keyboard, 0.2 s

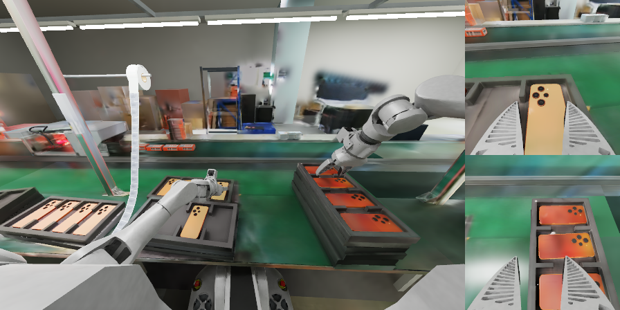R 433 372 537, 2 88 48, 100 0 -5, 86. L -92 578 692, 13 62 77, 99 0 -17, 90. Base. Camera 654, -1 45 89, 100 1 0

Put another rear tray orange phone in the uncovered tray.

L> d1 r5 s1 x6
